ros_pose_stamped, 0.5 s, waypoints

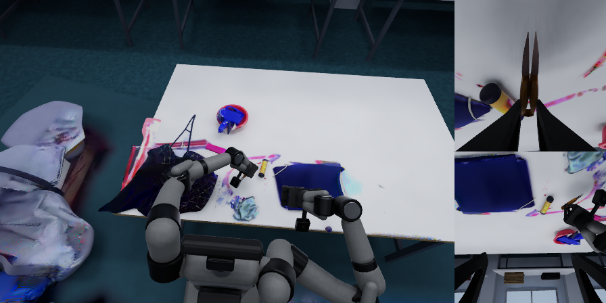R 273 -246 327, 54 3 -84, -2 100 2, 89. L 510 -85 57, 33 -23 -92, 55 84 -1, 16. Camera -138 -15 1204, 55 3 -84, 8 -100 1
right_pose: {position: {x: 0.2732, y: -0.2459, z: 0.3269}, orientation: {x: -0.006, y: 0.959, z: 0.014, w: 0.284}}
right_gripper: {position: 0.0893}
left_pose: {position: {x: 0.5098, y: -0.0850, z: 0.0567}, orientation: {x: 0.277, y: 0.939, z: -0.064, w: 0.195}}
left_gripper: {position: 0.0158}

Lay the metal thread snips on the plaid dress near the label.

left_pose: {position: {x: 0.4991, y: 0.0446, z: 0.0867}, orientation: {x: 0.156, y: 0.967, z: -0.035, w: 0.198}}
left_gripper: {position: 0.0000}
